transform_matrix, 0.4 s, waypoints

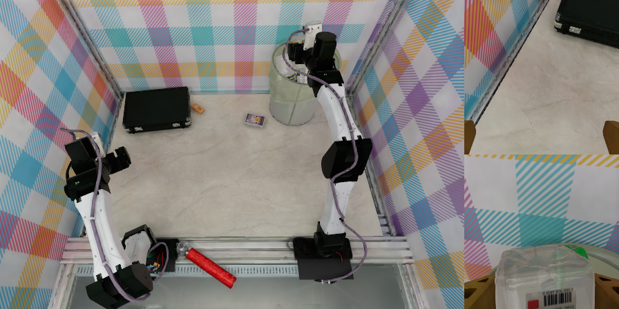R 634 -242 376, 97 12 -20, 14 -99 7, 60. L 235 415 253, 65 30 -70, 42 -91 0, 92. Camera -159 -1 970, 50 1 -87, 0 -100 -2
right matrix: 0.188 0.136 0.973 0.634 0.094 -0.988 0.120 -0.242 0.978 0.069 -0.199 0.376; gripper: 0.060
left matrix: 0.640 0.418 0.645 0.235 0.295 -0.909 0.295 0.415 0.710 0.002 -0.705 0.253; gripper: 0.092

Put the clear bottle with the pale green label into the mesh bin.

right matrix: 0.218 0.087 0.972 0.635 0.038 -0.996 0.081 -0.253 0.975 0.019 -0.220 0.374; gripper: 0.030
left matrix: 0.640 0.417 0.646 0.235 0.294 -0.909 0.295 0.415 0.710 0.001 -0.704 0.253
